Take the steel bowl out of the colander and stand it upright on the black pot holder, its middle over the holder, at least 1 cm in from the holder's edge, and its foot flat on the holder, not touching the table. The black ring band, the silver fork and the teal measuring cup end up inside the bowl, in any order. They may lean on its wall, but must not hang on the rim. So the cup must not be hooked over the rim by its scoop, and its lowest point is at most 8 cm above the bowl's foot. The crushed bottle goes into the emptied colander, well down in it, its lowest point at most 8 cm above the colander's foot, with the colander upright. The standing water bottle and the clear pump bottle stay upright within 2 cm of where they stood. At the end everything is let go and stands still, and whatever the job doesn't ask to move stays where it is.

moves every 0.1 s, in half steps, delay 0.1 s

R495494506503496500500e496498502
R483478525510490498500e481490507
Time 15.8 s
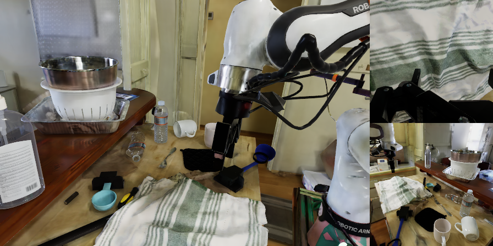C523 R530581367492598481459479411084e652490362

R464456553521478497500e458480514
R444430589532468494500e432468526
R426410621542462489500e407460533
R415398649547460485500e388458540
R410394663550464482500e378460542
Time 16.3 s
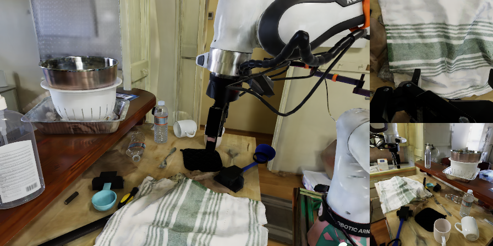C523 R524572380494600498473497404084e646487364

R413400663547468480500e378466539
R426414645541476480500e389474536
R443436607530484484500e413482527
R464460562517490486500e440488520
R481478528508494491500
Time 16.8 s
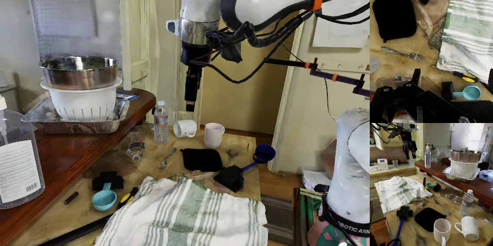C523 R511556406500597525489524404084e631483369

R492486512505496494500
R499488507
R502488507
R502488507
R500490506
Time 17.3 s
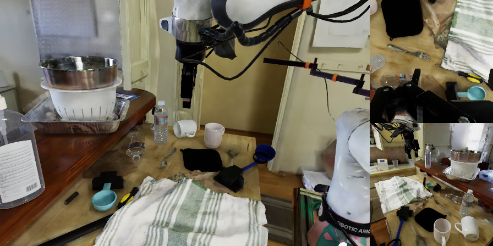C523 R510555408502596527491527404084e627482370

R499494504
hold
hold
hold
hold
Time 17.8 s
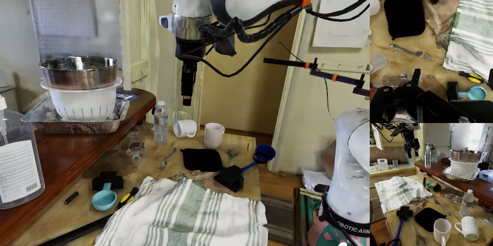C523 R510554409502596528492528404084e627482370

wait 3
Re500500500
R497504500497496500500e497500500
R493510502496492499500e493500502
R489518504494488498500e487498502
R482526505491484498500e482498503
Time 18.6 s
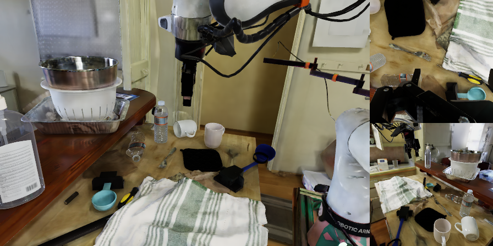C523 R510554409503596528494528404084e626482370

R475532507487478499500e476498503
R468538509484474500500e470498503
R465544512482470500500e466498505
R461550517480468501500e462498507
R459552520479464503500e459498507
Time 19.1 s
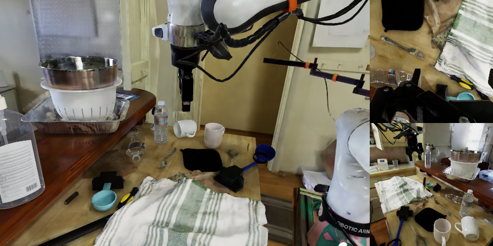C523 R507560411503597523511522403084e622481372

R458556524480462504500e457498510
R457558528479460506500e455500512
R455560533481458507500e454500513
R457562537481458510500e451502516
R458564543482456511500e452502519
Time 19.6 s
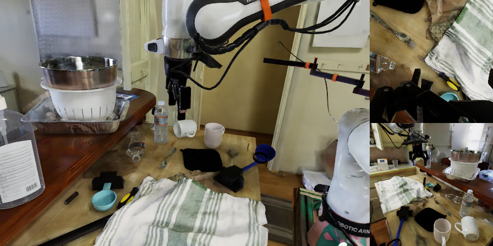C523 R501570416499599512536512407084e615481374

R461566548484456512500e450504520
R462566552485456514500e452506522
R464566559488458516500e452506524
R467566562490458518500e454508526
R471566567491460519500e454510529
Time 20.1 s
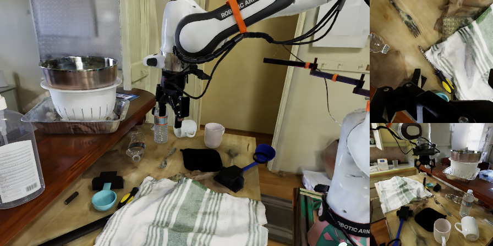C523 R496582425493600502561506421084e606482378

R476566570494462519500e455510530
R481566574499464520500e458512530
R485564578501464520500e460512531
R490562579501466520500e464514532
R497562580504468520500e467514532
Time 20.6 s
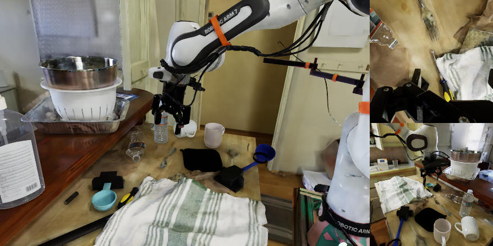C523 R493594438485599497579510440084e598484383

R502560579505472518500e468514533
R505556576508474518500e472514532
R508554570510476516500e475514531
R509550566510478516500e478514528
R511546560509480514500e482514527
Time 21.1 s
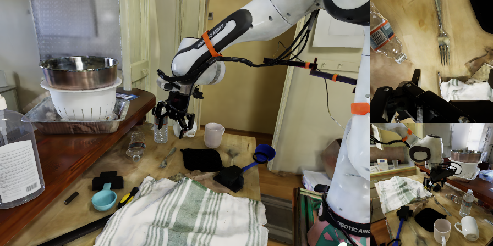C523 R495605452479598497589518457084e592487389

R514542557508484512500e483512525
R515536553509486511500e487510521
R515530547509490511500e491508519
R513524540508492509500e494508516
R511518533506496508500e497506513
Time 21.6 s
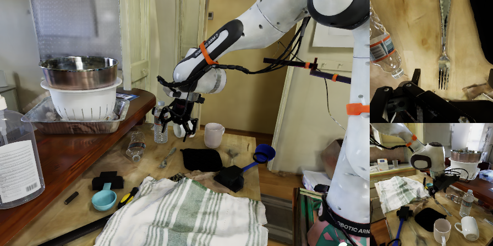C523 R498613461475597499593523470084e588489393

R506510524503500508500e499502507
R502504515503502508500e502500504
R501500511502504507500
R499498510502504507500
R501498508502506507500
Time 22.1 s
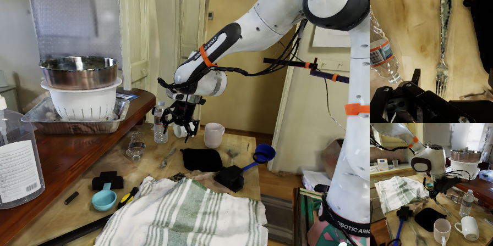C523 R499615464475597500593524474084e587490395

R501498508502506507500
R502500507500504506500
R504502501
R504502498
R501502496
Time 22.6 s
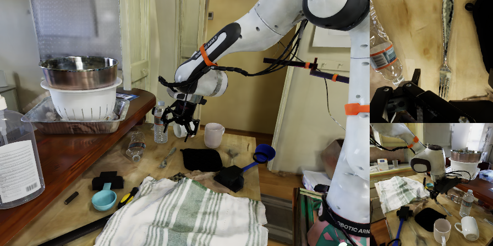C523 R499614466472596501592527472084e587490395

R500500494
R498498496
hold
hold
R503496500
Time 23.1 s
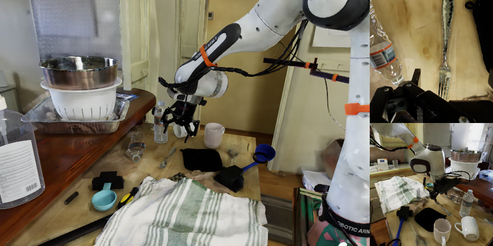C523 R499615465472596501592527472084e587490395

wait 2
R490520499500502500460
R480544499500502500460
R472568499500502500460
R467584501501500498460
R468584504501500498463
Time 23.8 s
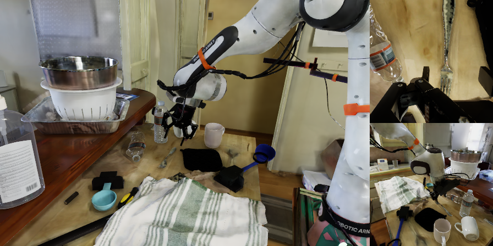C523 R498619464471596501592528471059e585492396

R468574506501500498472
R468554509500500500481
R472542510500500500491
R475534510
R478530510
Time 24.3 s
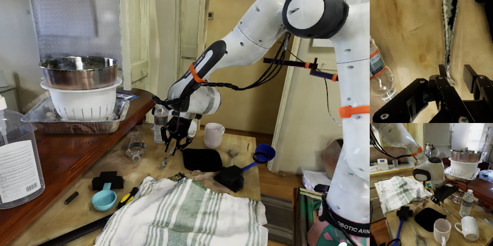C523 R495630464472596501592527471026e579496400

R479530508
R481530510
R482530508
R482530508
R482526508
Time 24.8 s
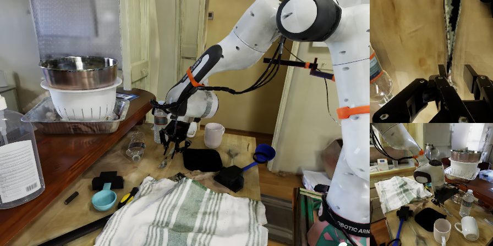C523 R494633464472596501592527470027e577498402

R485520508
R485514508
R485510508
R486508507
R486510507
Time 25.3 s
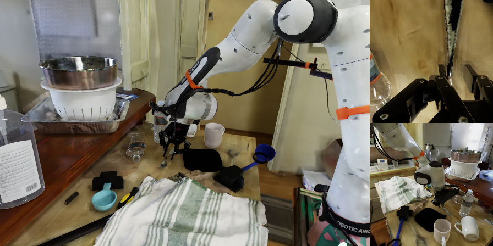C523 R493635464472596502592527470027e575499403

R489510506
R493508505
R496506505
hold
hold
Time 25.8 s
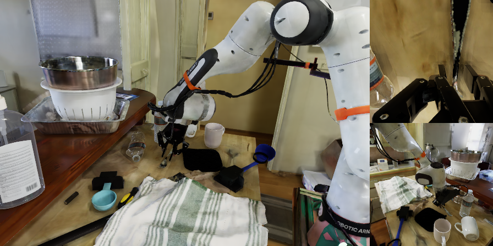C523 R492636465472596502592528471027e574500403

hold
R503500497
R503500497
R503500497
R503500497
R503500497
R503500497
R503500497
R503500497500500500473
R503500497500500500473
R503500497500500500476
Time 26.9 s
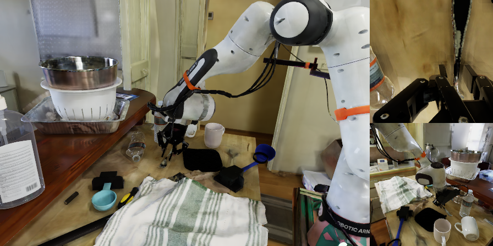C523 R492636465472596502592528471021e574501404

R501498498500500500485
R501498498500500500493
R501498498500500500493
R501498498500500500493
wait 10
R500470500
R500442500
R494398498
R491362495499502502493
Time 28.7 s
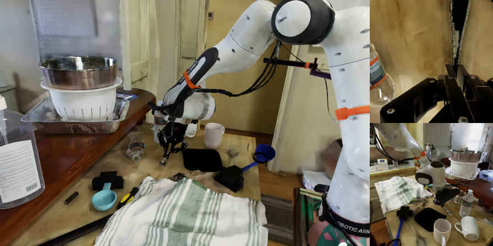C523 R491634465471596501591528471008e576499402

R479340490499506504493
R469332484499510507493
R460334481501512508493
R456342480499514510493
R452346482499514510493
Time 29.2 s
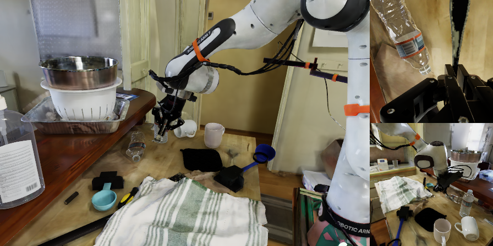C523 R485606463464593502588534468008e586490394

R450348488499514510493
R448348489499516510493
R447348491499516510493
R446348492499516510493
R444350494499516510493
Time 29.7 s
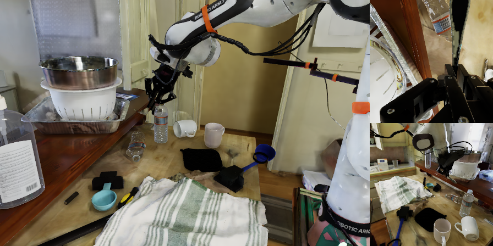C523 R475577459455589505582543462008e594486387

R441350494501516508493
R439352494499516507493
R433356495499516507493
R428362498501518508493
R415384506502520507493
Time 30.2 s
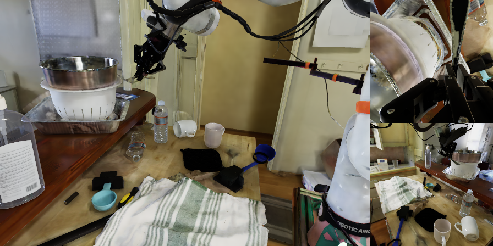C523 R465549455448585509574550455008e597485384

R404404512503522505493
R394438521506522502493
R383466531506522500493
R379484535507522498493
R400494535505518497493
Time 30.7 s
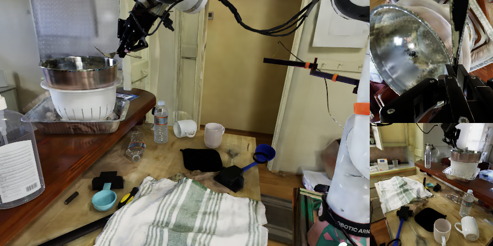C523 R451532454444582516566555449008e591486386

R400498535507516498493
R403498535507516498493
R406498535507516498493
R414498531507514498493
R430500529505512497493
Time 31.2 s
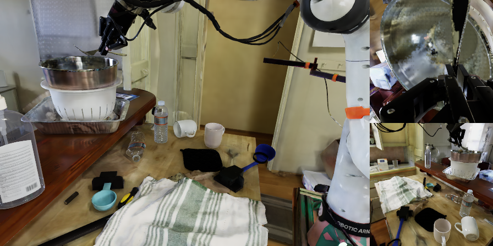C523 R436532456445581521562557446008e579493390

R438502528505512497493
R448502526505510497493
R454504526505510497493
R459504523505508497493
R462506522505508497493
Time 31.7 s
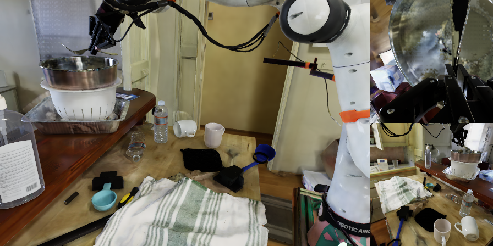C523 R428532458445580523561557445008e571498392

R464506519505508497493
R464506519505510497493
R469506518505510497493
R474506517505508497493
R481506515505508497493
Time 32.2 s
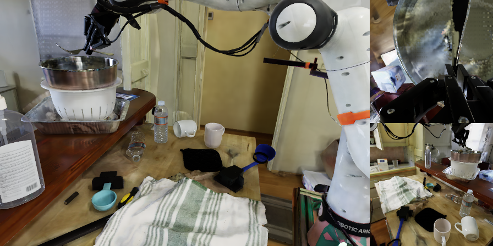C523 R424532458445580524560558444008e567502394

R486506517505508497493
R490504515505508497493
R491504513505506497493
R489502509504506498493
R491500508
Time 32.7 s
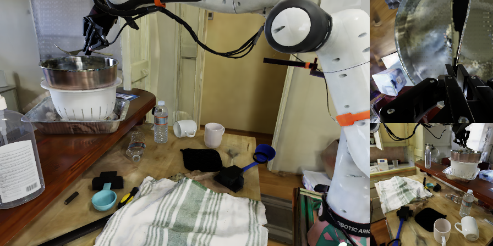C523 R423533460446580526559558444008e565504394

R493496505
R497496503
R502496501
R504498501
R504500498
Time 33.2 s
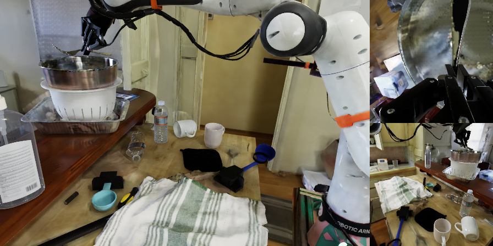C523 R421533461447580528558558444008e563505394

R504500498
R504500498
R504500498
R504500498
R504500498
R504500498
R493512496501496496493
R482524493502494494493
R473540495504492493493
R464550498507492492493
R462564504508490491493
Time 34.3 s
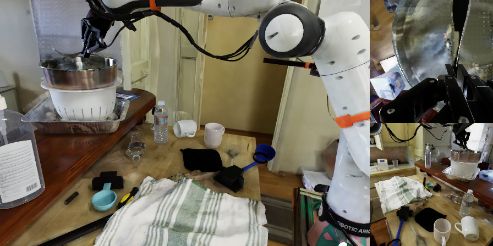C523 R421536460449582527560557444008e562506394

R464574511508490491493
R468576515508492491493
R473572516507492492493
R477550514507494495493
R479540511505494497493
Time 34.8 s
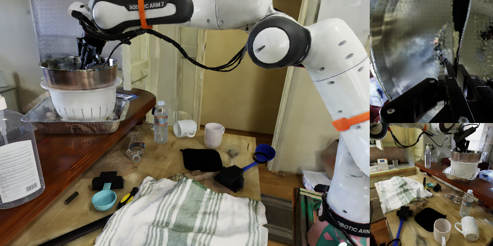C523 R418550460454585527566553447008e557512396

R481534510505494497493
R482532511505494497493
R484526510506496500493
R484522510506496500493
R485518508506496500493
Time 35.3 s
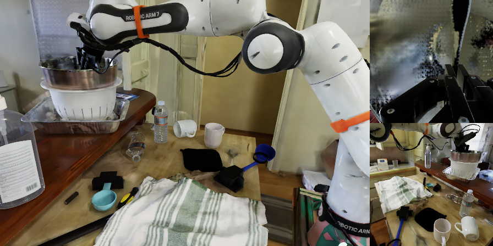C523 R417557461456586527568551447008e555515396

R485518508506496500493
R485518508506496500493
R483520507506496500493
R483520507506496500493
R483514507506496500493
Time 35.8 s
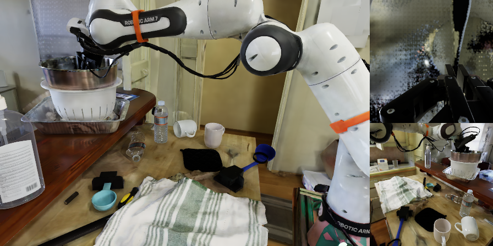C523 R417560461458587527569550447008e555516397

R483508507506496502493
R485502505506496502493
R485500505506496502493
R486498507506496502493
R486498507506496502493
R486500507506496502493
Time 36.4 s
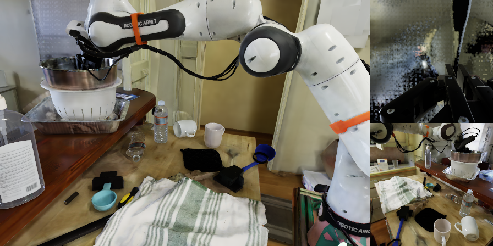C523 R417562461459587527570550448008e554517397

R488500505
R492502503
R495500503
hold
hold
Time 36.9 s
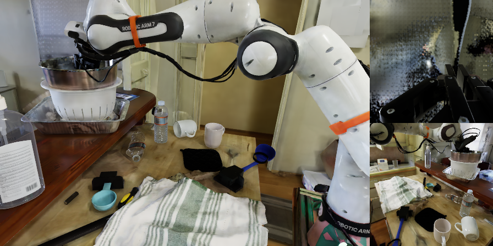C523 R415562462457586529570552451008e553518397

hold
hold
hold
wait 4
R504502498497500500515
R504502498497500500515
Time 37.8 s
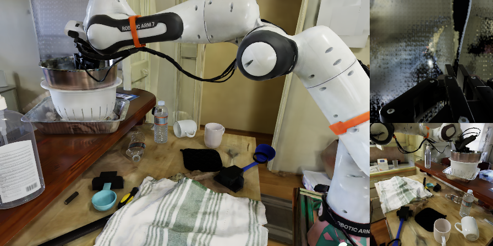C523 R415561462457585529570552451008e553518397

R504502498497500500515
R503502497497500500507
R503502497
R501502496
R501502496
R501502496
R501502496
R501502496
